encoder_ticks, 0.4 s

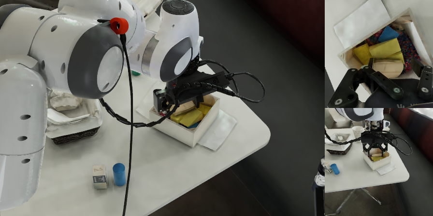R joints -27 35 -10 -110 3 144 -55, 497 -381 38, -4 -5 -100, -30 95 -4, 80. Camera -386 -210 1163, 62 -8 -78, -13 -99 0
1746,2448,1929,802,2085,3689,1418,80

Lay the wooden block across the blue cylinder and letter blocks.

1732,2466,1943,809,2101,3718,1404,80
